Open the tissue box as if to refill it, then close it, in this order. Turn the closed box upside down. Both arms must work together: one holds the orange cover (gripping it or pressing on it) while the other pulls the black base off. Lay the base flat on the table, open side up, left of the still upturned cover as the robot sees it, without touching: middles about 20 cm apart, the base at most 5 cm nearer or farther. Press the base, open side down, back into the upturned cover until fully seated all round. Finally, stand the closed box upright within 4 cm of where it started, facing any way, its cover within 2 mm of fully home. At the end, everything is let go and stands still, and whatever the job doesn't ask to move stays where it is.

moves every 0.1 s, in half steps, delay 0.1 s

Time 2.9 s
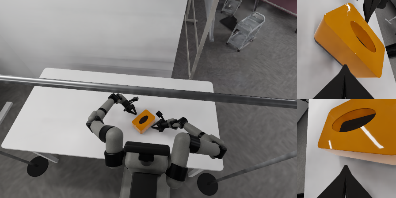C558 R507807375415553502538559571000e597738314 L478807400568552448484441421000e423735350

R479512508 L516512491
R484502509 L514496499
R486496508501496502500 L515492494500502497500
R487494510504496502500 L518496487
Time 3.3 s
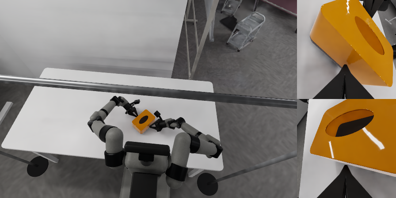C558 R504810377414551502537559572000e594743316 L481811398568552448484442420000e424736350

R484486512505496504500 L521496482496506495500
R482480513508498504500 L530496477495508494500e510496507
R492480513505494504500 L535496474494510495500e514494509
R504484512501490504500 L540496473494510495500
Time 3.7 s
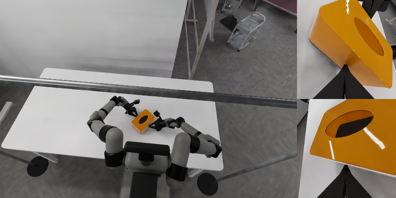C558 R503810378414551501536559572000e594743317 L481811398568553449485441420000e424735350

R525484514495480504500 L556494461489514498500
R539484516491474502500 L565490453486518501500
R546486518490472500500 L574488449487522502500
R542486519490470500500 L576486448487522502500
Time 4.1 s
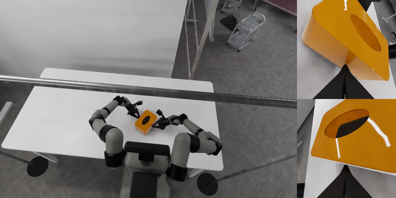C558 R512810378415550486527565571000e593740320 L486811394563552443484437424000e427734352

R526486515491474502500 L568486454488518501500
R514486512492480503500 L561486461492514499500e532490516
R491486504496488505500 L546488475496510495500e524490512
R477486500501492504500 L539486488498506491500
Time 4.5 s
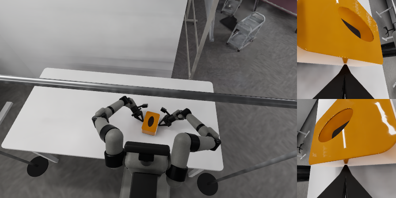C558 R522810381418551472519569569000e591737325 L492811388556551435482431430000e430732354

R469486498502494506500 L532486493498504491500
R469486498502494506500 L532486493500504493500
R469486498502494506500 L531488494500504493500
R468486497502494506500 L531488494500504493500
R468486497500494507500 L532488493500504493500
R468486497500494507500 L532488493500504493500
R469476498505494506500 L532476493503502490500
R470466497509494506500 L531466492507500490500
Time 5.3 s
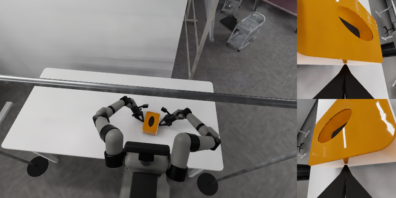C558 R523810381419551472519569569000e592736325 L493811388556551435482431430000e430731354

R475448504527492502500 L538448494522496483500
R483438510541490502500 L544438499536494478500
R489434518558486501500 L551432502554490472500
R493438520570482500500 L556434501566488471500
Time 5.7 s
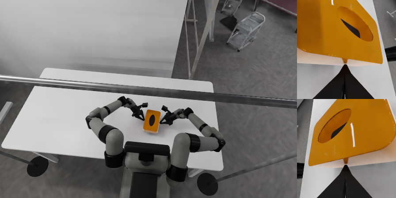C558 R525804384421559482520553583000e596732321 L495804389563560450483448416000e421726350

R494448519576480501500 L556442495570488473500
R492460516574480502500 L557452492568488474500
R492472513571480504500 L557464489569490475500
R492476513572478506500 L560466490570492477500
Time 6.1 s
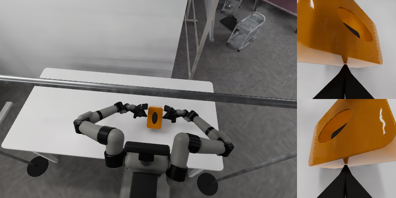C558 R530797391425566508512503599000e601725313 L500797393574567492492498400000e410721341

R494480515574478509500 L560468490570494480500
R495486514573478510500 L560470493571494481500
R497494512572478509500 L560474493572492486500
R498500514570480507500 L561476491571490491500
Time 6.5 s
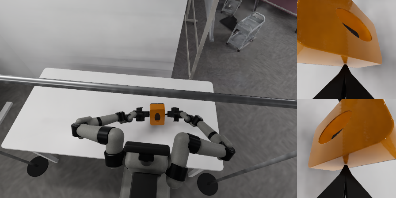C558 R535793397422555531500451587000e602729309 L504795396577555532502548412000e408724337

R499504518570482510500 L558478497572490496500
R500504517571482511500 L557478499573490497500
R498514514564482512500 L551486502566490501500e531592492
R493522510557482512500 L542500503558490501500e528620464
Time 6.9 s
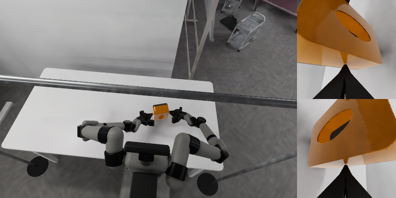C558 R541793403417532545494414551000e598742309 L511794398571533562506585448000e412735337

R486528508544486512500 L534506502544492499500
R482528506533488510500 L530514497534492499500
R480524493516492508500 L521514492520496500500e522568459
R477522482504494505500e462552486 L516510485505498496500e510548463
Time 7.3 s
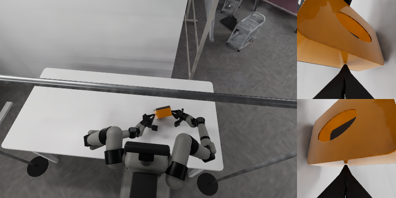C558 R544798406413515547496403523000e588758312 L514798399566514574505597477000e416752330

R483520458e478548457 L516510461
R485522441496496498500 L515510446497502500500
R489526428492494496500 L512514436493502500500
R496532428486496495500 L517516432488502497500e493528448
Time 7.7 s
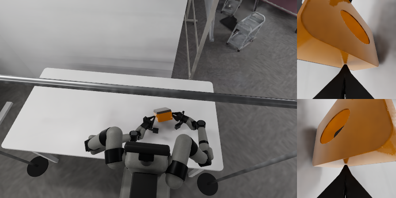C558 R545799400413513548498402522000e586764306 L515800394564513575506597478000e417758324

R496536435472496493500e523492448 L519518438472502493500e491528442
R497536440458496491500e537468462 L518520444459502488500
R494536449453494490500 L516520455455504486500
R492538453454494489500 L515518466458502487500e494510469
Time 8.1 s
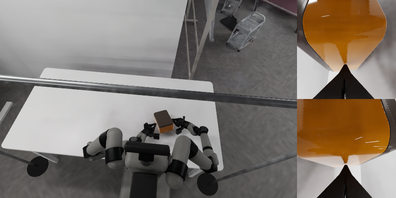C558 R546805390414525544495409542000e591760298 L517807382565528570508590457000e415761316

R495532466465498486500 L516512475467498492500e502518466
R491526472473502488500 L514510479472494496500
R490522480482504489500 L512510483477492500500
R490522480484506489500 L510506490484490499500
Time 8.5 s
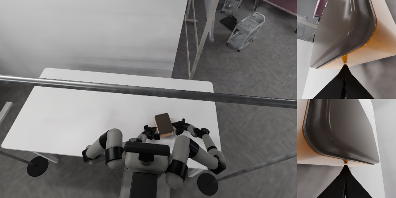C558 R547811385417541539490422561000e598751296 L517812377564542565511578438000e415763312

R495516486490502493500 L510500493492496499500
R495508486493496498500 L505500494
R506508491496496498500 L494500492
R512504496 L487500492
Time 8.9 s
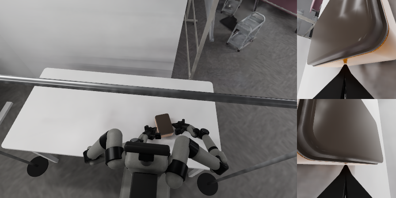C558 R548812384420545539490425565000e600748296 L518813377561545565514575435000e415764311

R513500498488494501540 L482492496506510498515
R511496502480494503540 L483486500514518499515
R509484506469492506540 L474476509524528502513
R513480508460492507534 L468472514534536505500e462456513
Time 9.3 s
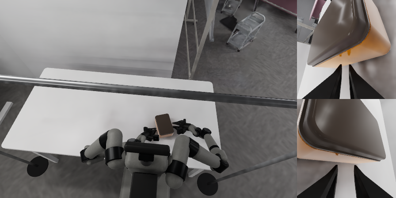C558 R550812383417547532490432573035e600747299 L517812374569541559509577437013e412760311

R514480509458490507521 L464476515536538505500e467460512
R510478510458490507510 L469482508534538505500
R499486506457490510500 L482488503534540505500
R494492505456490508500 L488488514535538504500
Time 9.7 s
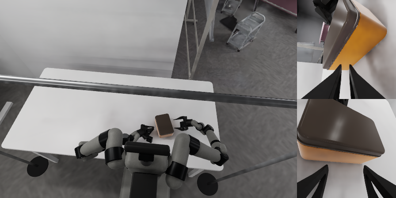C558 R552808384413547512489456589061e599743307 L512807374584530546492589456013e407753315

R490498503455492506500 L492488516535538504500
R486496501454490509500 L498486514536540501500e512512516
R490498500462492509500 L498484514531534502500e514520509
R489500498468492507500 L500490513526526501500
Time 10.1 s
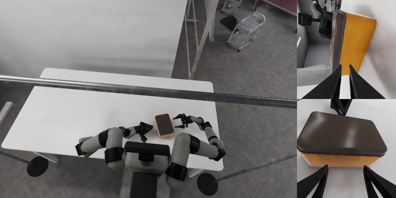C558 R551807384410542494486484598061e597743313 L510805377593523527481597482013e408752319

R489500496475494504500 L504496495514520499500
R492500499482494503500 L499496506513514500500
R498500497488496501500 L508492511510508500500e512524493
R498502497493498500500e497490512 L515494514e516532485
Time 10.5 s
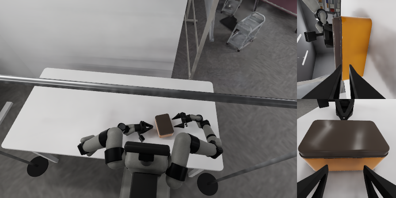C558 R550807384409538485483498599061e595744316 L511805376596521517480598495013e410755321

Re498486511 L520498503
L521498492
R497496502 L512496499
L506496501e504512492
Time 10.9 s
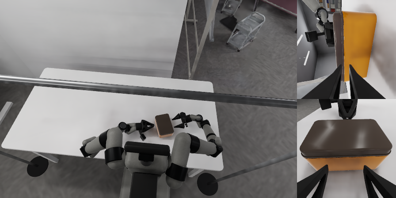C558 R550808384409538484483501598061e594743317 L513805378596520517480598496013e412759319

Le503510490
L503496500
L503496500
L501494502
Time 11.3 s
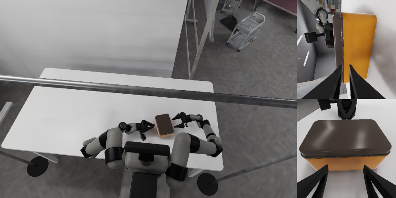C558 R550807384409538484483501599061e594742317 L514805377597520516480598495013e413760318

L501496502
hold
hold
hold
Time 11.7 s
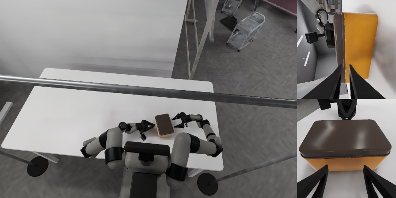C558 R550807384409538484483501598061e594742318 L514804378597520516480598496013e413761318

hold
R493498500500494500500 L513504498498494501500
R487494500500488500500 L529506496498490504500
R487494500500490500500 L529504496498492501500
R495500496 L524500495e515522486
R494506492500496500500 L514502499e515520486
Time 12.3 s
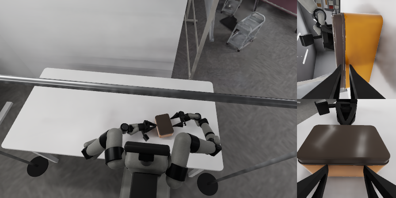C558 R547806385409536480479500598061e593743319 L518805377595522520478598495013e414763317

R486506488 L513500500
R480506487498494501500e494496509 L512496496500502497500
R471506484498492504500e491498512 L514494492501502494500
R465506484499490506500 L516488495500502493500
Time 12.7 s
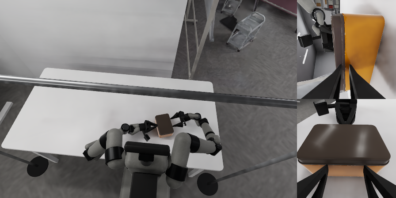C558 R547806385409537480479500598061e593742320 L519805378595522521478597496013e416765315

R458508481499490508500 L518486494500502493500e515520486
R460508480498490507500 L517484492498502494511e514518485
R460506480498490507500 L516480491498500494511
R463506480498490507500 L517478490499502496517
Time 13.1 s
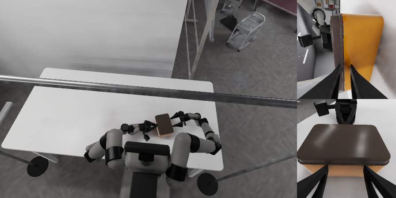C558 R547806385409537480479500598061e593741320 L519806378595522521478598495019e417767313

R463506480498490507500 L517472490500502493512
R463506480498490507500e488502511 L518474491498502494518
R463506480499490506500e490502513 L517478492498502494513
R462504483499490506500 L514484492498502497518e509512488
